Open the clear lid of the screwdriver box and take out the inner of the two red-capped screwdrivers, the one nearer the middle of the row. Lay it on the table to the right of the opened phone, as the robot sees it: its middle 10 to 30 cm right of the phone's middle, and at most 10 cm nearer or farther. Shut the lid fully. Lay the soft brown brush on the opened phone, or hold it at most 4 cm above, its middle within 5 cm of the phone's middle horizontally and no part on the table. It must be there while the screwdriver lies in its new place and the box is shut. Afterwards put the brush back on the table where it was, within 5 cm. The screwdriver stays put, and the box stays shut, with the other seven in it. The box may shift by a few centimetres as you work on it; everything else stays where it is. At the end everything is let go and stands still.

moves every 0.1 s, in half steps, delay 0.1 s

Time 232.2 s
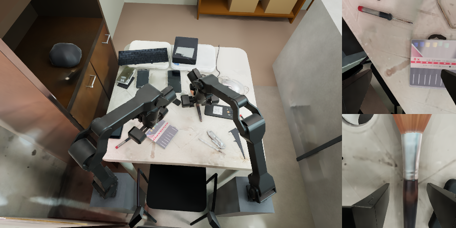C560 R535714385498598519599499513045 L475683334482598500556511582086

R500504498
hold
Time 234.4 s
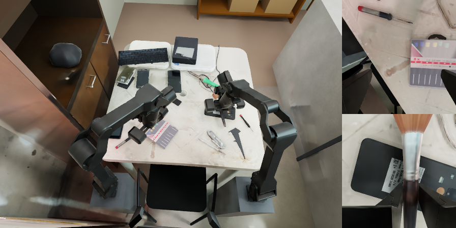C560 R564710376498598519599500512014 L475683334482598500556511582086

hold
hold
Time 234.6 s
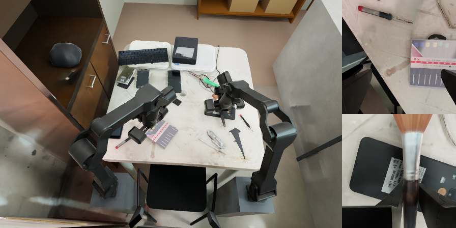C560 R563710376498598519599500512014 L475683334482598500556511582086

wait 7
R498486504
R494472504
R465456518
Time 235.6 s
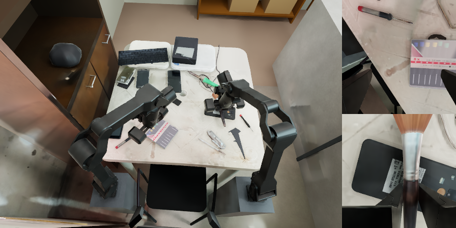C560 R563707376498598519599500512014 L475683334482598500556511582086

R435448531
R402470539
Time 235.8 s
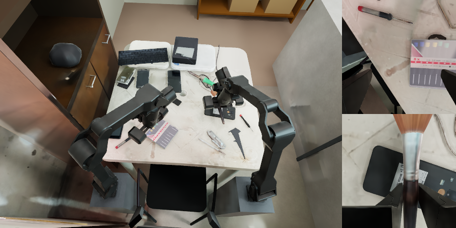C560 R559703378497598519599500513014 L475683334482598500556511582086

R384498540
R399534527
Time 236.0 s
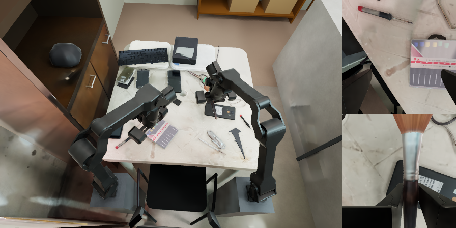C560 R545701384498598520599500513014 L475683334482598500556511582086

R425550516
R466556506
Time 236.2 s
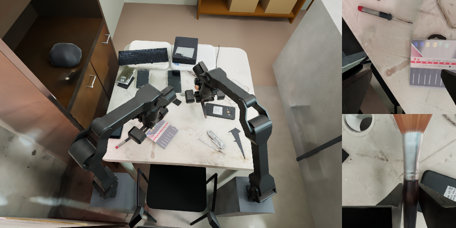C560 R538705385498598519599500513014 L475683334482598500556511582086

R486548503
R498534500
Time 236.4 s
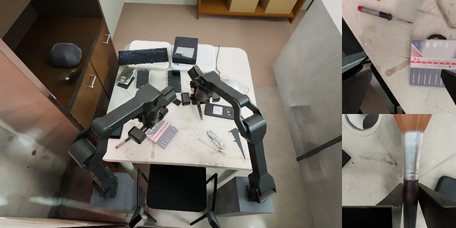C560 R535711385498598519599500513014 L475683334482598500556511582086

R500526498
R500512498
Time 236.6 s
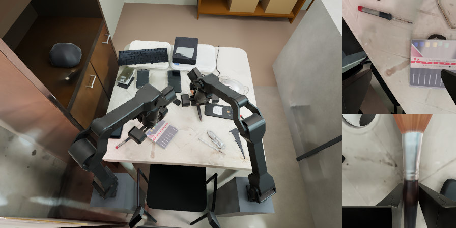C560 R535713385498598519599499513014 L475683334482598500556511582086

R500506500
hold
